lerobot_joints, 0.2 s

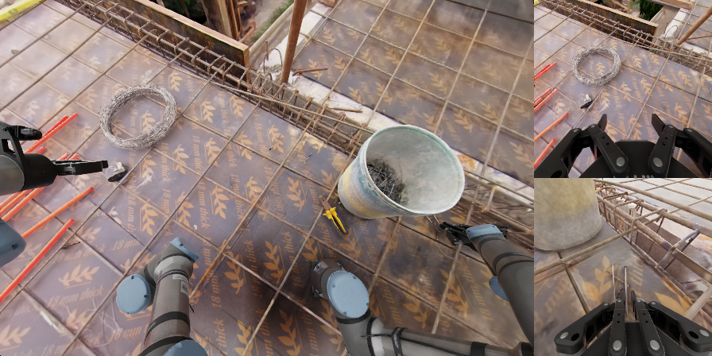R joints -162 -123 -105 -45 129 -96, 211 -884 25, 58 24 -78, 38 -92 0, 16. L joints -46 -53 -111 -85 70 42, 376 397 426, 48 -1 -88, -3 -100 0, 87. Camera 178 -109 886, 30 2 -95, -1 -100 -3
{"right_j1.pos": -162.1, "right_j2.pos": -123.0, "right_j3.pos": -105.3, "right_j4.pos": -45.5, "right_j5.pos": 128.5, "right_j6.pos": -96.2, "right_grip.pos": 18, "left_j1.pos": -45.5, "left_j2.pos": -53.2, "left_j3.pos": -111.0, "left_j4.pos": -85.2, "left_j5.pos": 69.8, "left_j6.pos": 42.5, "left_grip.pos": 99}

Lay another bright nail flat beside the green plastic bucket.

{"right_j1.pos": -162.1, "right_j2.pos": -123.5, "right_j3.pos": -105.3, "right_j4.pos": -44.9, "right_j5.pos": 128.6, "right_j6.pos": -96.1, "right_grip.pos": 17, "left_j1.pos": -45.5, "left_j2.pos": -53.2, "left_j3.pos": -111.0, "left_j4.pos": -85.2, "left_j5.pos": 69.8, "left_j6.pos": 42.5, "left_grip.pos": 100}
